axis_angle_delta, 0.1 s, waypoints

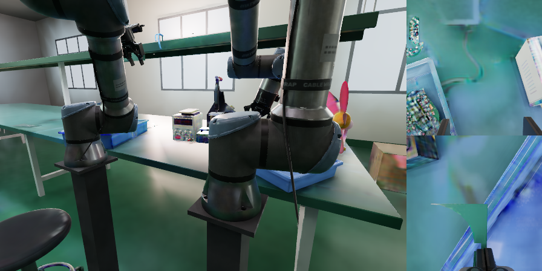R 403 -247 127, 3 34 -94, -3 -94 -34, 4. L 365 365 416, 45 0 -89, 1 -100 1, 64. Camera -422 -451 302, 85 46 -25, 47 -88 0

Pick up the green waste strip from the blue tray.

right position: -0.2 7.8 3.5; rotation: 0.54 0.42 -0.73 15.4; gripper: 0.0
left gripper: 6.3
